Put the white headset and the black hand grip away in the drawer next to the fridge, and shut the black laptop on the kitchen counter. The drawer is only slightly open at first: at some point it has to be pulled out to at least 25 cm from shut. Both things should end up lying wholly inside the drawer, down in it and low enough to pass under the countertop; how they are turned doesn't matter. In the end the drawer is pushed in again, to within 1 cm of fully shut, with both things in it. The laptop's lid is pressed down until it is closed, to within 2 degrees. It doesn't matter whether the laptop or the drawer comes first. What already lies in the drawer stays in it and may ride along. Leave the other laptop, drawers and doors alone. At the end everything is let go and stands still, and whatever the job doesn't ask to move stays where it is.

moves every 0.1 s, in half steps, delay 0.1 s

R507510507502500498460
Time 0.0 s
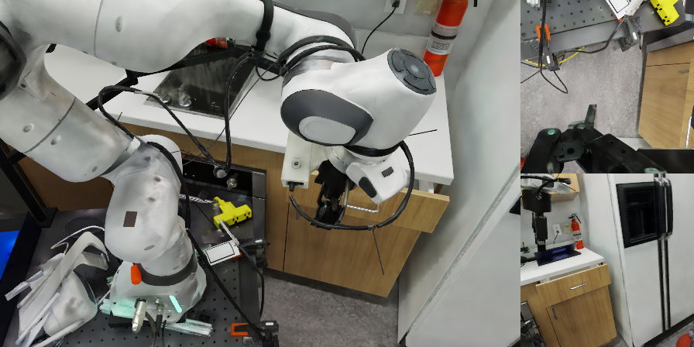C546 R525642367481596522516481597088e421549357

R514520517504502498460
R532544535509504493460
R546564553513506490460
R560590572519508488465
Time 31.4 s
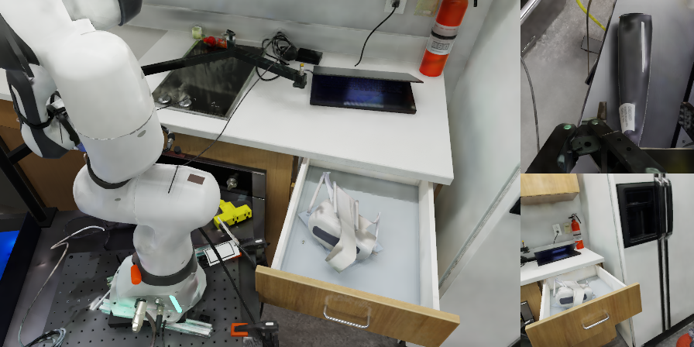C546 R410697423533593486535474410070e435546370

R509496505
R506496501
R504498498
hold
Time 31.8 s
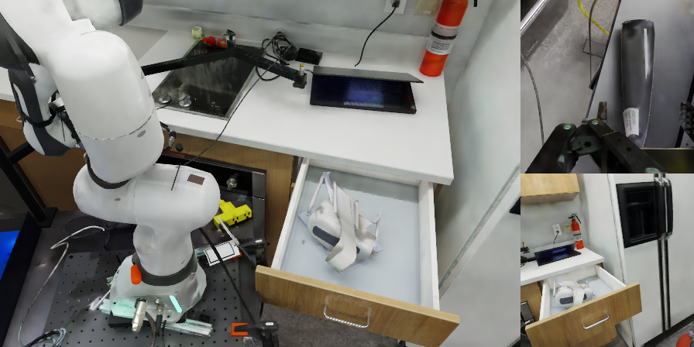C546 R411697424534593486534474410070e435546370

hold
hold
hold
hold
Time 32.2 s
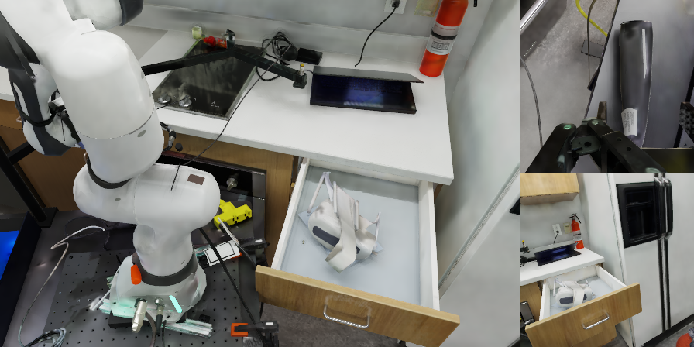C546 R411697424534593486534474410070e435546370

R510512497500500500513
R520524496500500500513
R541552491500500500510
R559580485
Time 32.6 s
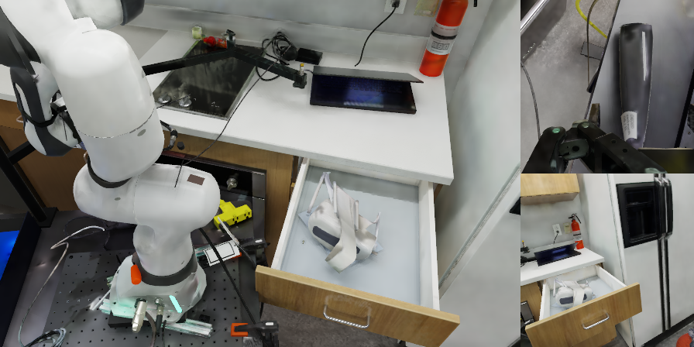C546 R414698424536592486534473410083e436547374

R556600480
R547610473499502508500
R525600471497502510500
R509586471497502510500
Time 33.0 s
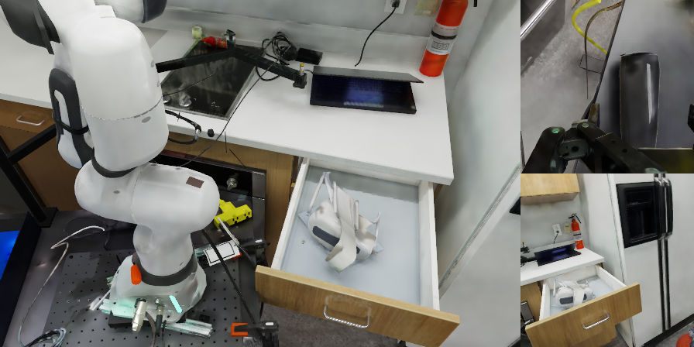C546 R425711424539591488535474410083e441549387

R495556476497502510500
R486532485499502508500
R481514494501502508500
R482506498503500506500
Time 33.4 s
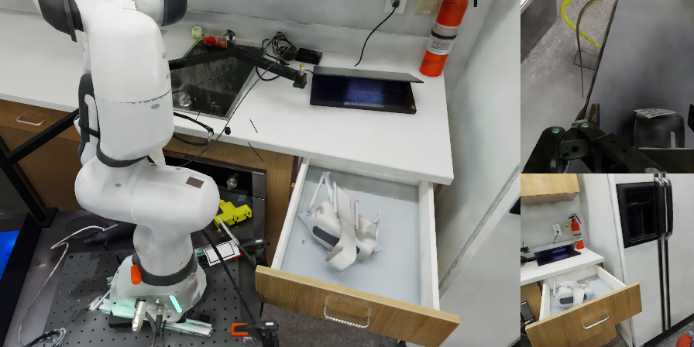C546 R426717421537592485534472410083e444553397

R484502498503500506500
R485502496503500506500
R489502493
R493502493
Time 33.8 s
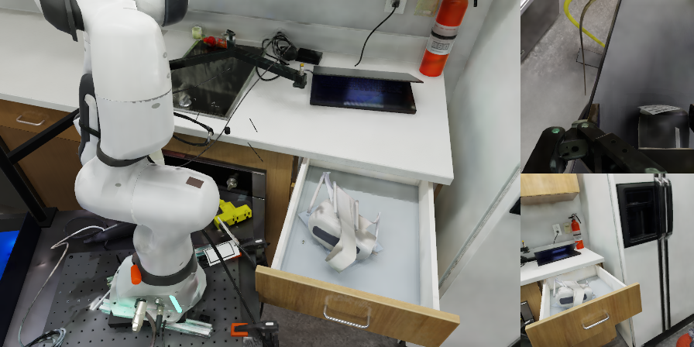C546 R424718422535593486534474410083e444553398

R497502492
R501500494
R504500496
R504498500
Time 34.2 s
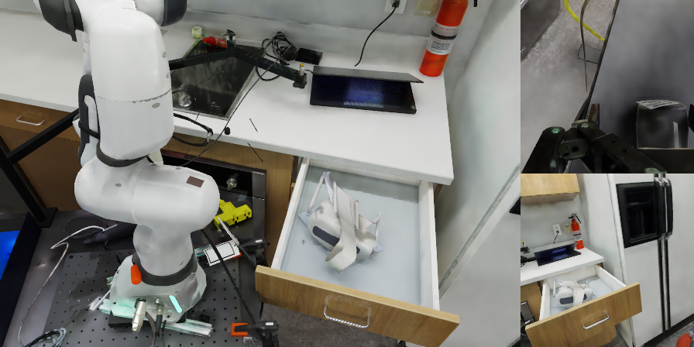C546 R424718421534593486534474410083e444553398

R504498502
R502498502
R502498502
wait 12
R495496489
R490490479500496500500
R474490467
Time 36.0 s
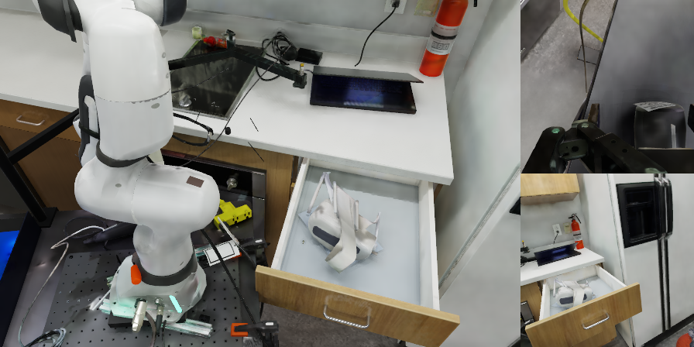C546 R424718420534593487535474410083e443553397

R459490458500496500500
R447496456500496500500
R439500457
R441504462
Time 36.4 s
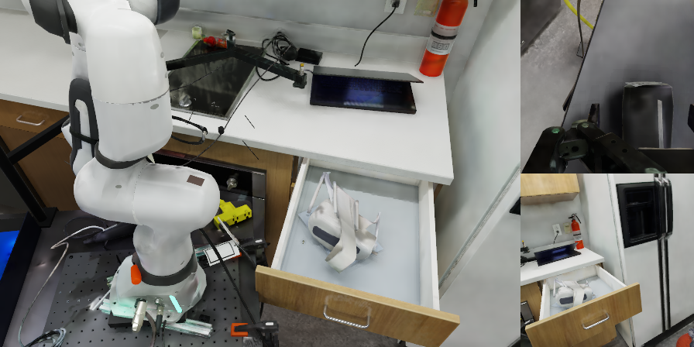C546 R419717415535593489538475411083e441552395

R448506468496500500500
R463508476
R474508483494504501500
R483508488492506501500
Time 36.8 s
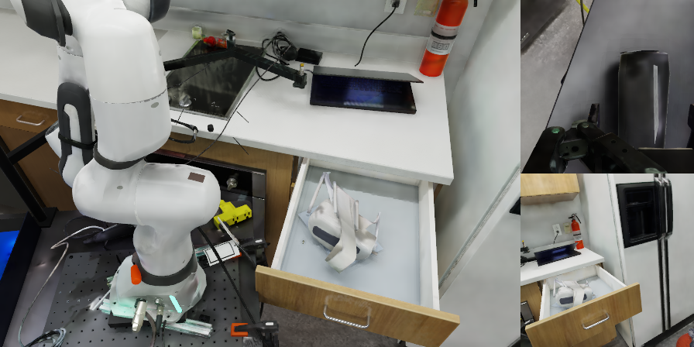C546 R414717412536593492540477412083e438552394

R485508490492506501500
R485506492492504501500
R485506492492504501500
R485506494494504501500
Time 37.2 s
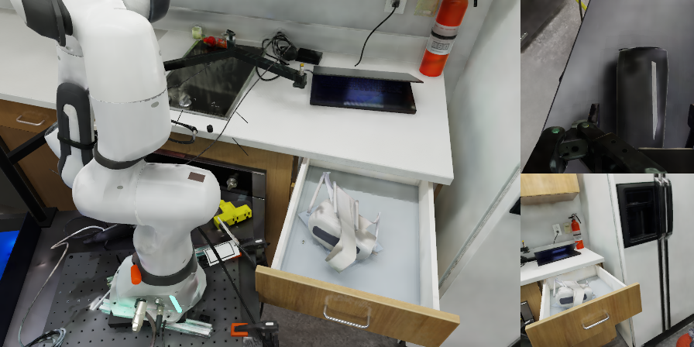C546 R413718411535593490539476411083e438553395

R489504495
R496502498
hold
R504498502
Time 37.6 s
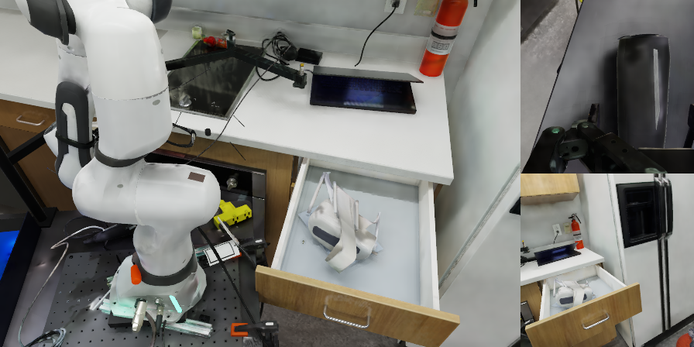C546 R411718410535593488538474411083e438554397

R504498502
R504498502
R504498502
R504498502
R504498502
R504498502
R504498502
R504498502
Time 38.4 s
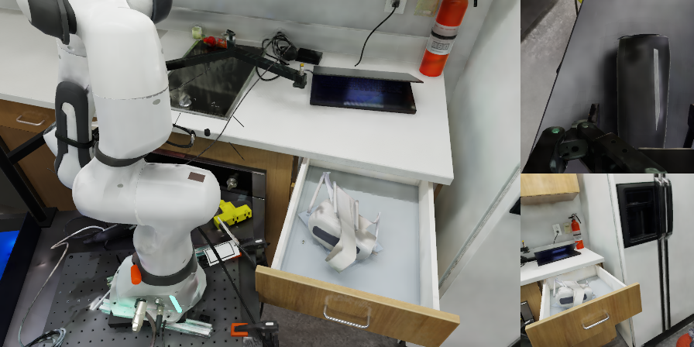C546 R412718411535593487538474411083e438554397

R504498502
R504498502
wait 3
R502498500500498500460
R502498500500498500460
R500500500500500500460
R500500500500500500460
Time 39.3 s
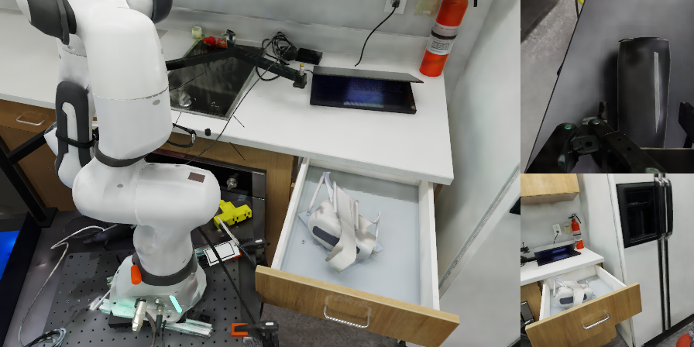C546 R412718411535593488539474412059e438554397

R498500500500500500460
R498500500500500500460
R498500498500500500460
R498500498500500500460
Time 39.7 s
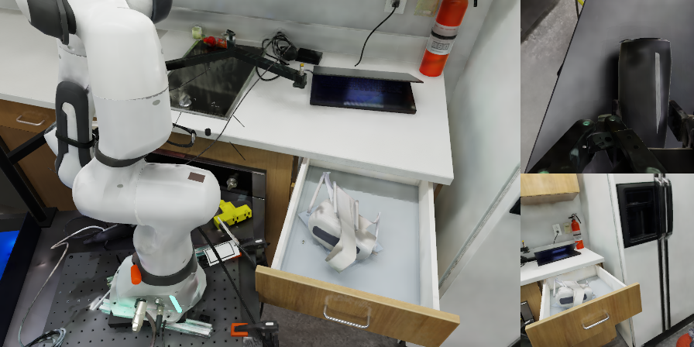C546 R412718411535593488539474412047e438554397

R498500498500500500460
R500500500
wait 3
R494486503
R489470505
R485438514
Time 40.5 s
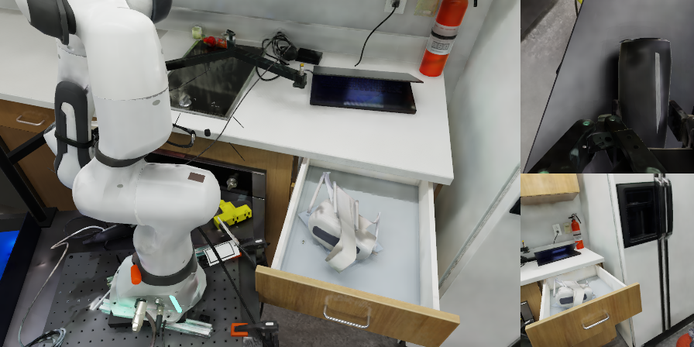C546 R411717410534593486538473411047e438552393

R489410523
R508388535506498497490
R527376545509496495490
R564384549511500495490
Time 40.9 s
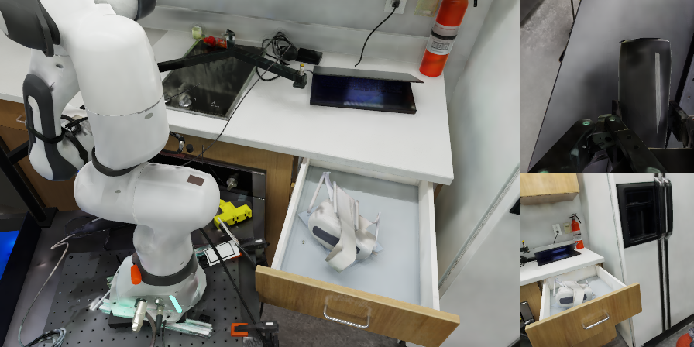C546 R408705412532593482536470412047e435548377

R586396549513504494490
R607420542512510497490
R617438535510516499490
R638450531506524499490
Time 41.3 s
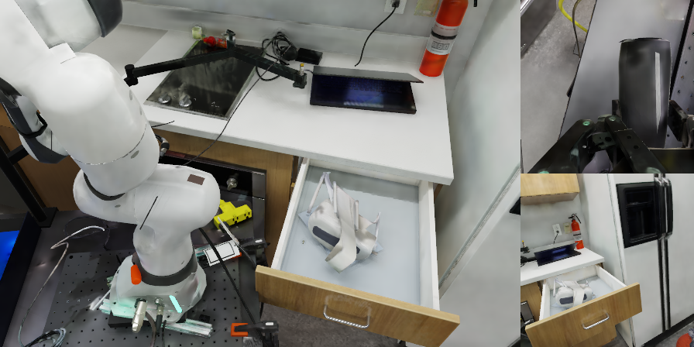C546 R419694418534593485532474409047e432546354

R652456529504528502490
R669458531504532502490
R677456532504534502490
R684458527504538498490
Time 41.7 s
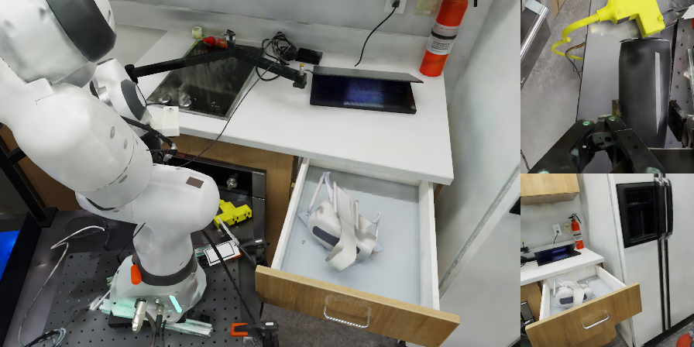C546 R441689422530594482518476404047e432548345

R687458519504542498490
R688464503504550496490
R686466489504558496490
R682472473503566494490
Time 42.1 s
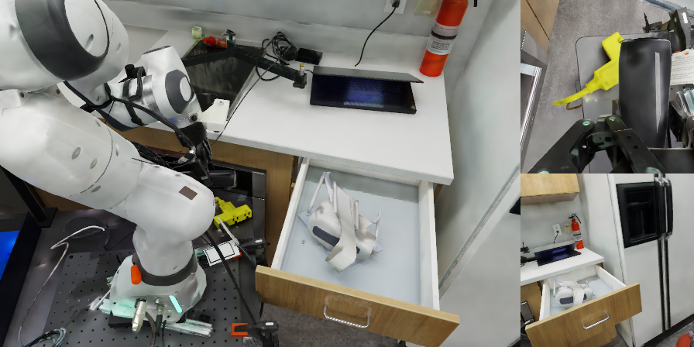C546 R471683423525594478490479403047e430548347

R679476460505574493490
R669482447505580493490
R662488439505584493490
R658492436503588494490
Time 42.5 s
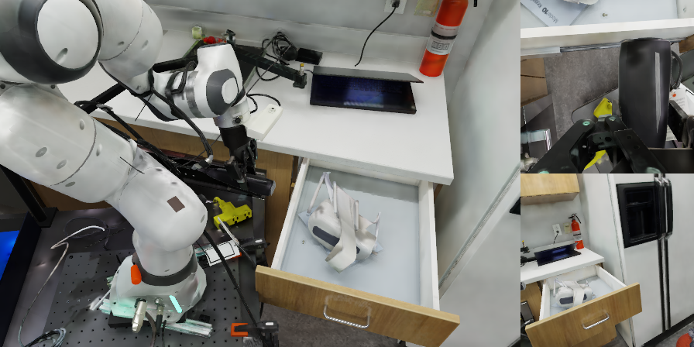C546 R493680415519595474458483411047e429547352

R658496434503588494490
R662500433503588494490
R665502431503588494490
R671506428501588494490
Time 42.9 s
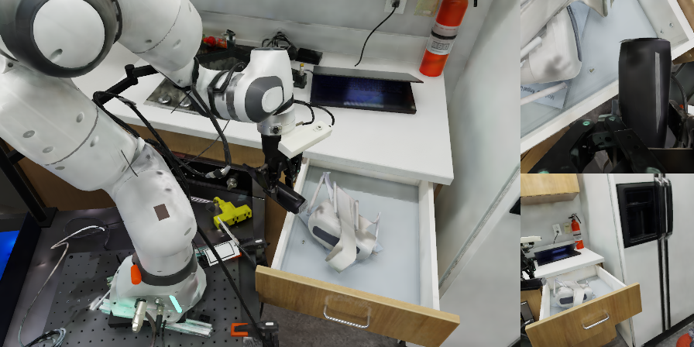C546 R514678404509596472424489436047e436546359

R677508426501588494490
R682514421500584496490
R684518417498580496490
R685522411494572499490
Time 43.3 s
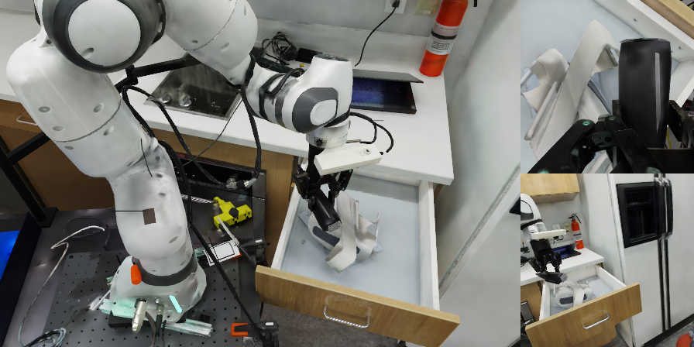C546 R537677392501597475404494472047e450545364

R685526409492566499490
R675530412492560499490
R667534415490554499490
R646554425490546501490
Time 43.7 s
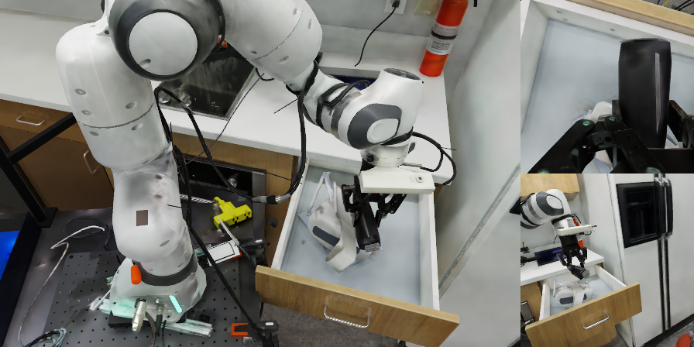C546 R561677380496597477400496504047e469548366

R631574433490542501490
R599606451490532503490
R572630464492524503490
R548652478492516503490
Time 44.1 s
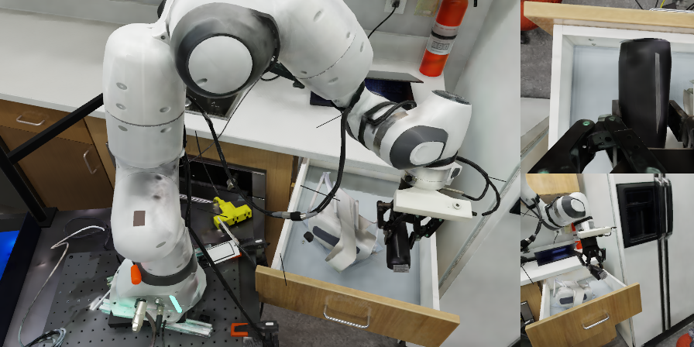C546 R577684371492597477402497521047e485554367

R535666486494510501490
R527666487494508499490
R522660485492504499490
R522634483490504499490
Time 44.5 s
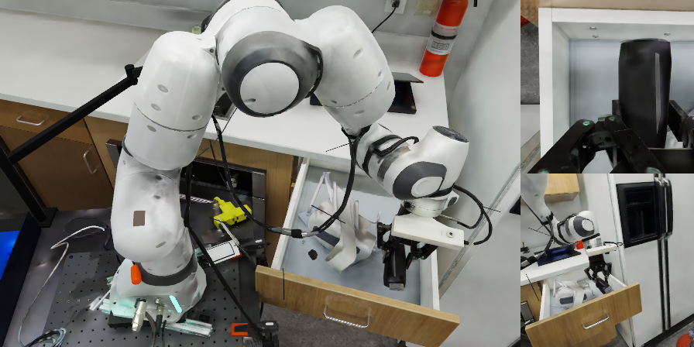C546 R579707371489597479404495526047e500563369

R522610485490502497490
R522584485490502497490
R521568486490502497490
R516550484490502497490
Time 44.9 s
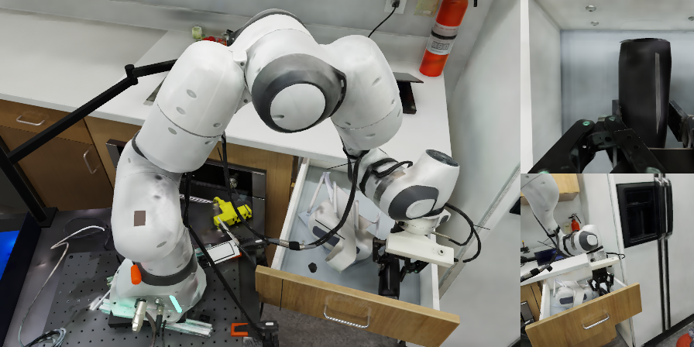C546 R580718371489597478404495526047e506570370

R514538484490500497490
R514530482490500497490
R512526483492500497490e518520502
R510524483492500497490
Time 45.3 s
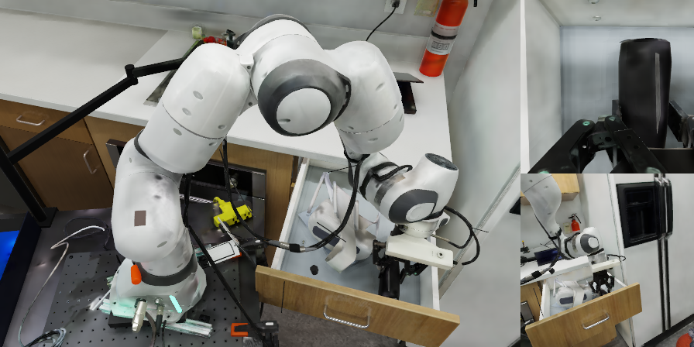C546 R581720371489597478404495526047e508572371

R510526483492502497490
R506524485494502499490
R507520489
R506512495
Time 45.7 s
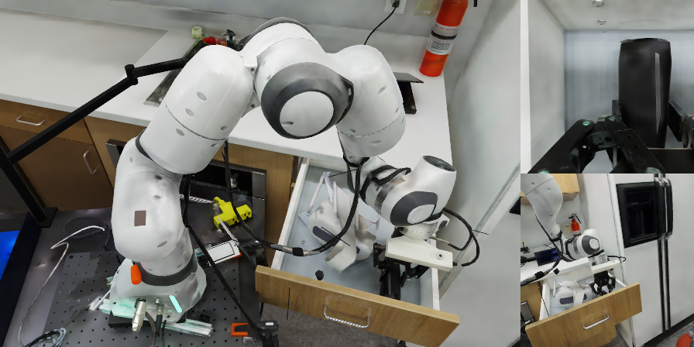C546 R582723369489596475404496527047e509573371

R504502500
hold
hold
hold
